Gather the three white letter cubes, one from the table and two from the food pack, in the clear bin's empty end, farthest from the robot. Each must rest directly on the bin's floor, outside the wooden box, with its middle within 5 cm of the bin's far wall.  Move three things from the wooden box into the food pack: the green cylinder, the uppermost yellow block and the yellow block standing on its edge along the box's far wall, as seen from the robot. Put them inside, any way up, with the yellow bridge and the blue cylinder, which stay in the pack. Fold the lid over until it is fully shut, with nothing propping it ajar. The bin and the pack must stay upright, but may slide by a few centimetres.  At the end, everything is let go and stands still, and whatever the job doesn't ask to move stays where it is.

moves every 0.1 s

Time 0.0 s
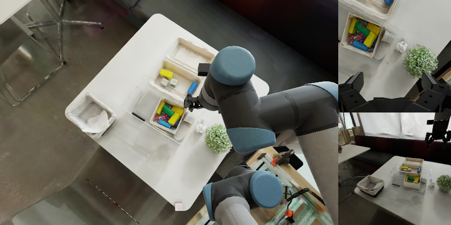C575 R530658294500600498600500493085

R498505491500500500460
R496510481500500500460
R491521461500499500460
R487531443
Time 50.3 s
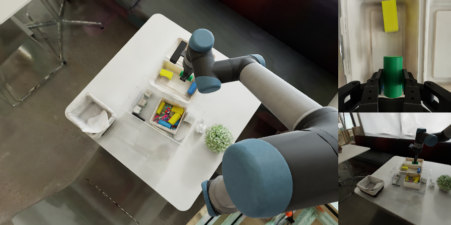C575 R521711350493600506552499586027

R500522503
R500514501
R500509500
R500506499
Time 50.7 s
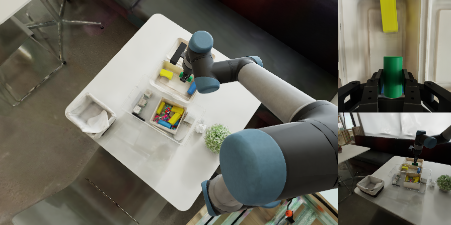C575 R521715350492600505551500586027

R500505499
R500504499
R500503499
hold
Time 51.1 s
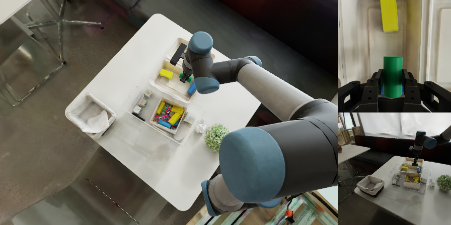C575 R521716350492600505551500586027

hold
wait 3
R499507500501500501490
R499515500502500502490
R498527501
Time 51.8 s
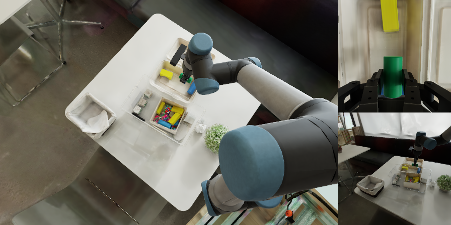C575 R521718350492600505551500586027

R497537501
R497538502
R497535502
R498529501
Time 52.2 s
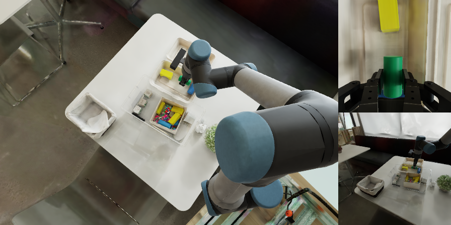C575 R521725350491599506551500586027

R498523501
R498515500
R498510500
R498505499
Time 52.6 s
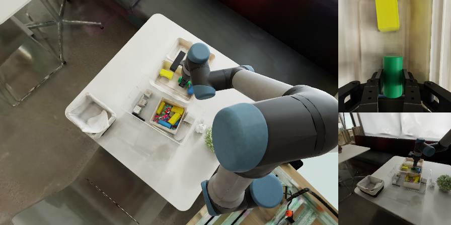C575 R521730351491599506552499586027

R498503499
R498501499
R498501499
R498501499
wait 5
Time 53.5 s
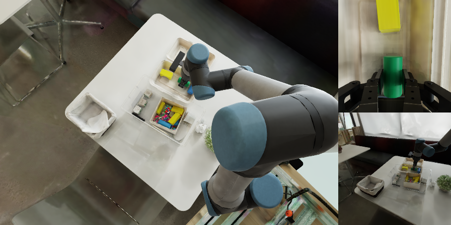C575 R520731351490599507551499586027

R500500499500500500514
R500500499500500500512
R501500499500500500512
R501499499500500500512
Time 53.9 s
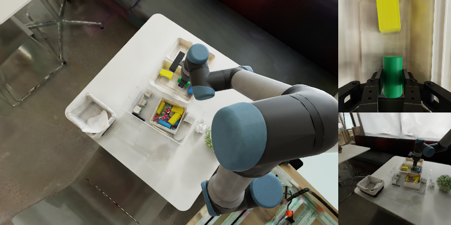C575 R520731351490599507551499586033

R501492499498497500512
R502485499498494499500
R502466497495486498500
R503448495493480497500
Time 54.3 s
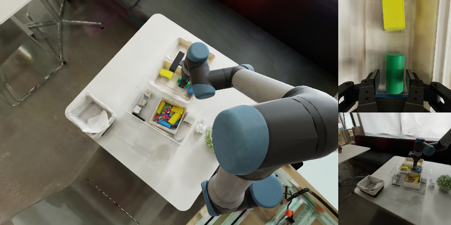C575 R520728349491600503547501588039

R499429488490469496500
R495415481487461494500
R485416471485455493500
R477420462484451493500
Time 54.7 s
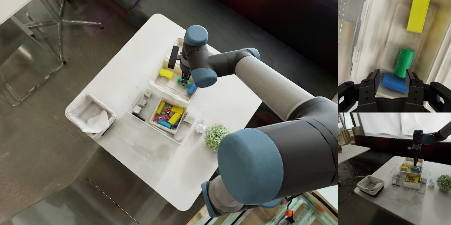C575 R519714346495600493525508597039

R470436457484453493500
R466451455485456494500
R468467460488464495500
R471478466490471496500
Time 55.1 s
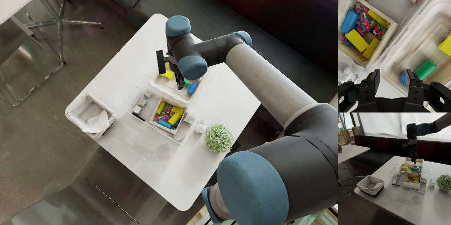C575 R512700335506598479488522597039

R471486468492475496500
R470493467493477496500
R467502458491472495500
R463510449489466495500
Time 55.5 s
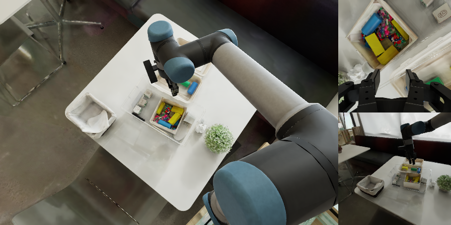C575 R504698325516595473466531589039

R469523446487461494500
R476533445485458494500
R490542452486459494500
R501547459487462494500
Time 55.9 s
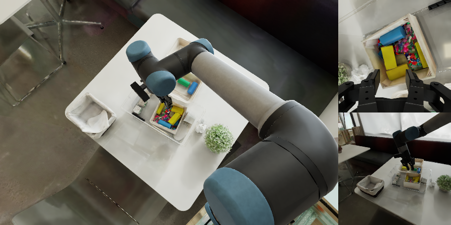C575 R497705312530591470441542569039

R507542470489469495500
R510535479492476496500
R508523488494484497500
R505514494497490498500
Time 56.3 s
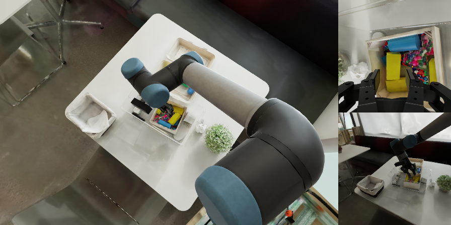C575 R499714306539587471430549551039

R503507498498495499500
R502503500
hold
hold
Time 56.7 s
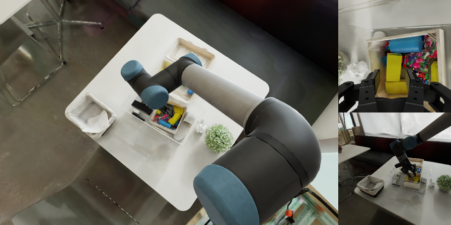C575 R500715306541586471428550549039

hold
hold
R504506500499504501500
R508513499498509503500
R512522496497510503500
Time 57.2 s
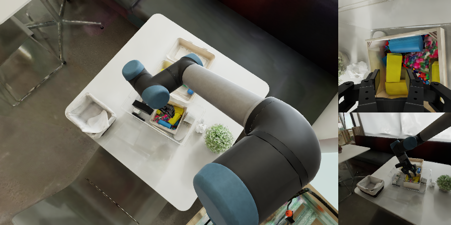C575 R501717305540586469429550550039

R515529494497511503500
R514529493498508502500
R512527492499506501500
R510522493499503501500
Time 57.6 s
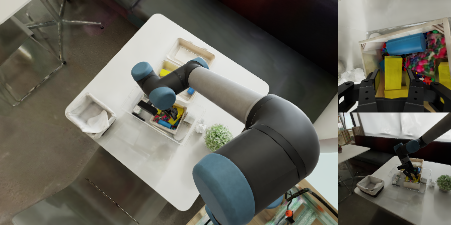C575 R504723304536587465432550553039

R508518494
R505512495
R503507497
R502504498
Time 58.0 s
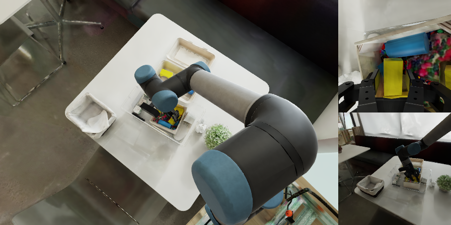C575 R505727303535587464432550553039

hold
hold
hold
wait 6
R500499501500500500461
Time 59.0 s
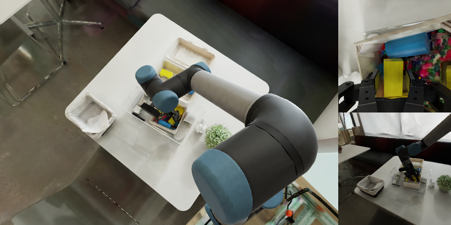C575 R505727302535587464432550554039

R500499501500500500461
R500499500500500500461
R499498500
R499498501501500500471
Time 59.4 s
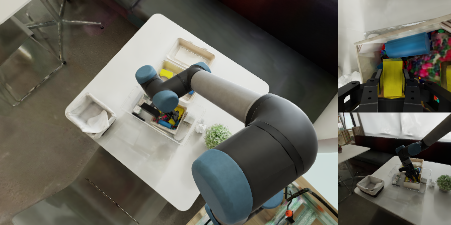C575 R506727302535586464432550554028

R499498501501500500472
R499492500501500501472
R499486499502500501472
R499474496503499503490
R498463494504499504490
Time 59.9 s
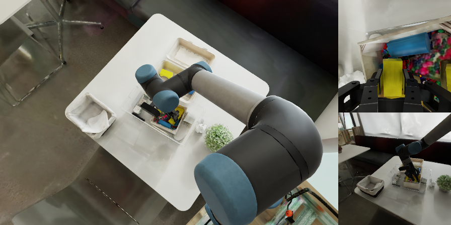C575 R505724302534587465432548555028

R498445496506498506490
R498429497507497509490
R498423507509496511490
R499421517510496512490
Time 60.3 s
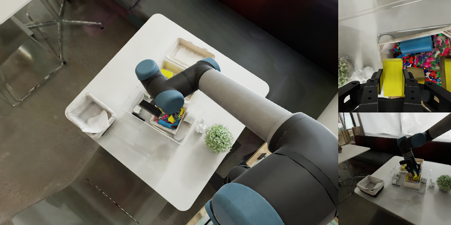C575 R505709302529591471428541556028

R500431533511496513490
R500441546511496513490
R501457552510496512490
R501470554509496510490
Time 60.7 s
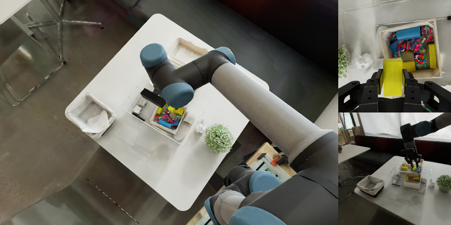C575 R505695311520596479422529556028

R501481549508497508490
R501489543506498507490
R501496547506498507490
R501502553506498507490
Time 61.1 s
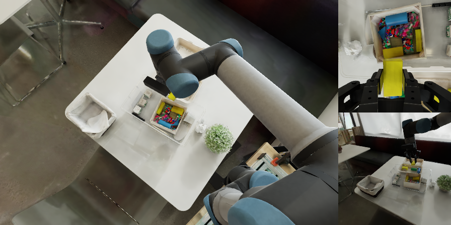C575 R506692322515598485420520556028

R501513563507497509490
R501523571509497510490
R500539568510496511490
R500551563511496512490
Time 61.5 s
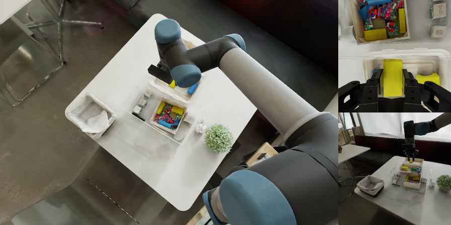C575 R506697338507599492417510555028

R499558548510496511490
R499561535509497510490
R499554521507497508490
R499545512505498506490
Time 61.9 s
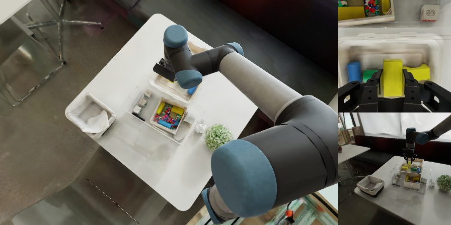C575 R505709347499600500416499554028

R499531506503498504490
R500520502502499503490
R500512500
R500507499
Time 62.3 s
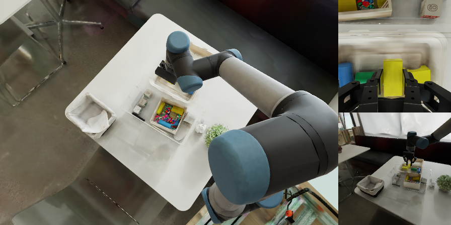C575 R505716349496600503415495553028

R500504499
R500503499
R501502499
R501502500
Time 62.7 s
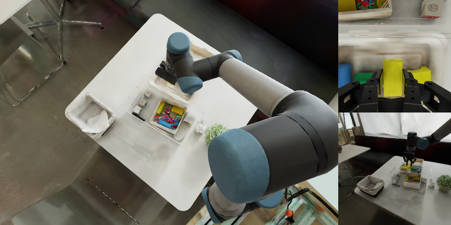C575 R505716349495600503415494553028

hold
hold
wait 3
R499507500
R499515500500500502490
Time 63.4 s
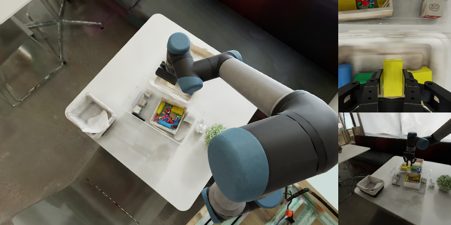C575 R505717349495600503415494552028

R498527500
R498537500
R498537500
R498535500
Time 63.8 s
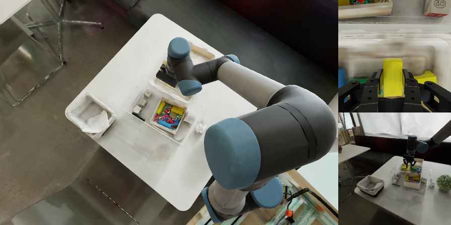C575 R505724349494600503415493552028

R498528500
R499523500
R499515500
R499510500
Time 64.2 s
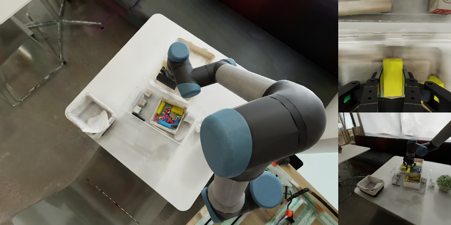C575 R505730349494600503415493552028

R499505500
R499503500
hold
hold
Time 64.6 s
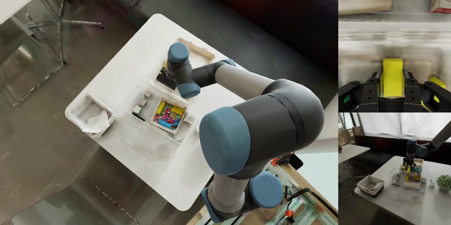C575 R505731349494600503415493552028

hold
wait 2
R500499499500500500514
R500499499500500500510
R500499499500500500510
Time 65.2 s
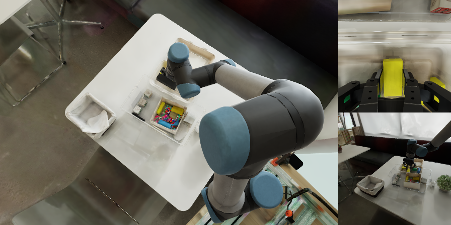C575 R505731349494600503415493553028

R500498499500500500510
R500490499500500501510
R500482499501499502500
R502462497502499503500
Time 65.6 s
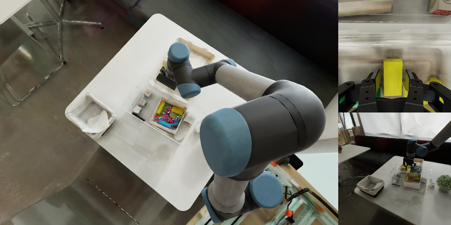C575 R505730349493600503415492552038

R503445495503498504500
R505426487504498506500
R507413479505497508500
R507416466505497510500
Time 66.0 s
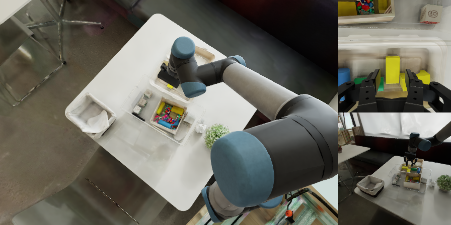C575 R505714346488599505415487551038

R507423456506496510500
R506443451506496510500
R505460450505497508500
R504476454504497507500
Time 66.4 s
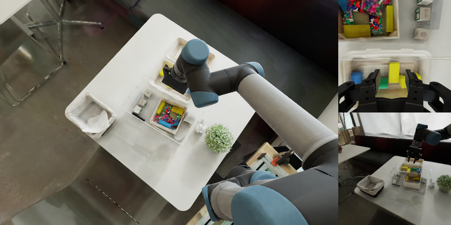C575 R506699335480598509415478547038

R503487459504498506500
R500499455504498506500
R498507449504498507500
R492522450505497508500
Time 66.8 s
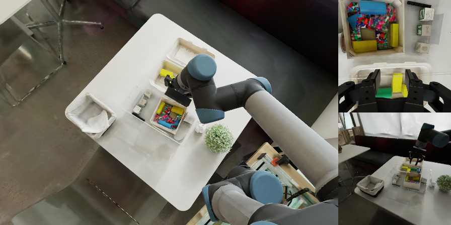C575 R506698323475596512415472545038

R487535452505497508500
R482546465505497508500
R479553476505497508500
R480549487504498506500
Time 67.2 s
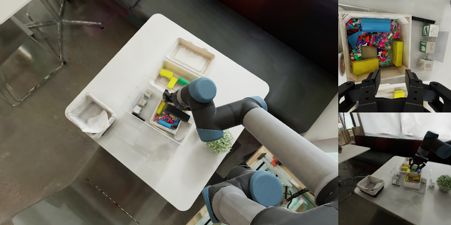C575 R502708314468594515416465542038

R483542494503498505500
R488529498502499503500
R493518499
R496510500
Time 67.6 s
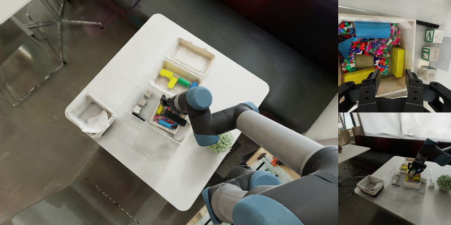C575 R499716313465592517417461540038

R498505500
R499503500
hold
hold
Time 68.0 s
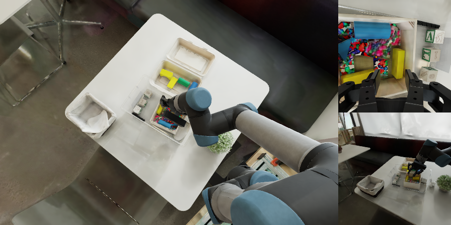C575 R499717313465592517417461540038

hold
hold
hold
hold
R497508502500500500489
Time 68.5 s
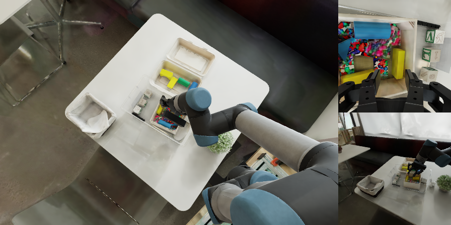C575 R499717313465592517417461540038

R493517503500501500489
R490525504500501500489
R488530505
R489527505
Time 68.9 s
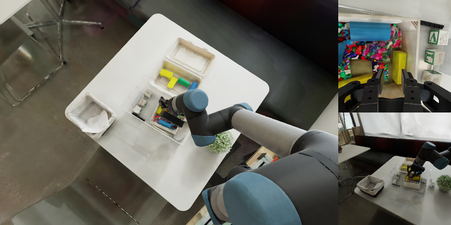C575 R497723314465592517417461540027

R491522505
R494518505
R496514504
R498509503
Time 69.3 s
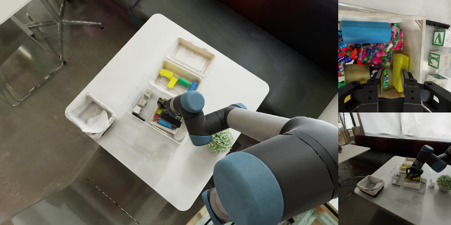C575 R495727314465592517417461540027

R499506503
R500503502
R500502502
hold
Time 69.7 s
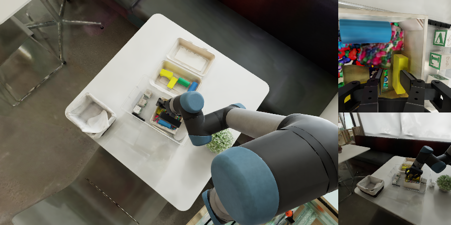C575 R495728315465592517417461540027

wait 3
R503500499
R507500498
R510500496
R513500495
R514498495
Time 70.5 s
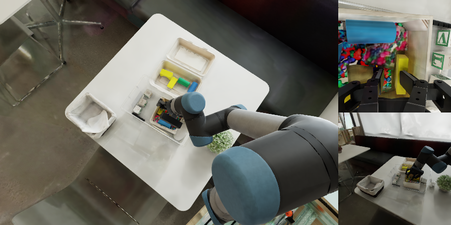C575 R496729314465592517417461540027

R514497495
R511493497
R508489498
R503487500
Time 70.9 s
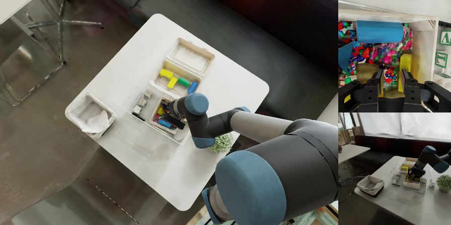C575 R499728313465592517417461540027

R499485502
R498488502
R498491503
R499494503
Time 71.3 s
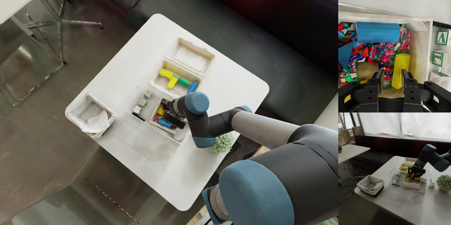C575 R499726312465592516417462541027

R499496502
R499496502
R500497502
R500497502
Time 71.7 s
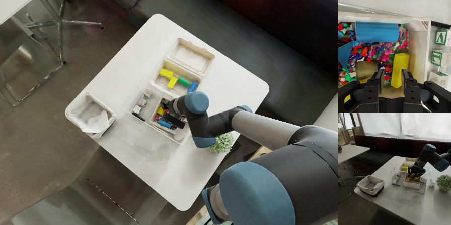C575 R498725313465592517417461541027

R500498502
hold
hold
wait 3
R499505504502506502500
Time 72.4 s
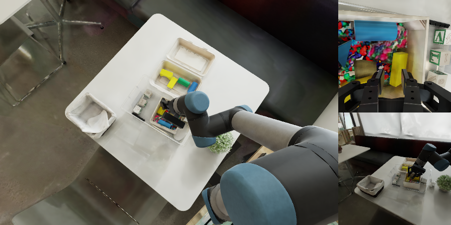C575 R498724313465592517417461540027

R497508509503512505500
R495513511503513505500
R494517510502511504500
R494517507501508503500
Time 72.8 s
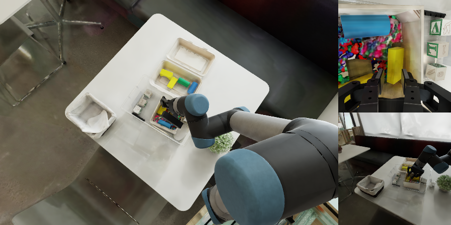C575 R497726316464590523423457547027

R495516504500504501500
R496512501
R497508500
R498505499
